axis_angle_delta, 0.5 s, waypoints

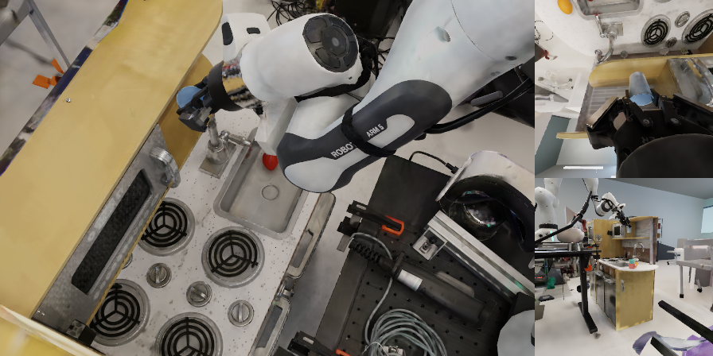R 676 -90 347, 64 0 -77, -2 100 -1, 48. Camera 346 291 1045, 20 -40 -89, -89 -45 0

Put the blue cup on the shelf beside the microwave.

position: 3.0 0.2 -3.6; rotation: 0.76 0.46 -0.47 1.5; gripper: 0.7
